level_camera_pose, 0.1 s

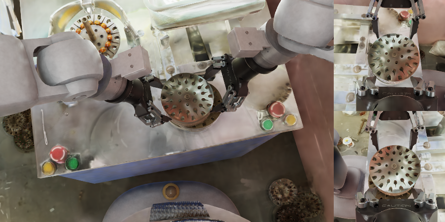R 92 740 219, -41 90 -14, -18 7 98, 76. L -2 744 201, 49 87 4, 20 -7 -98, 77. Camera 836, 0 97 24, 100 0 0
R523685305459590486482507598076 L499686300549587504520493402077

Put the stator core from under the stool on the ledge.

R520683304458590486481506598075 L502684301550587505520494402076
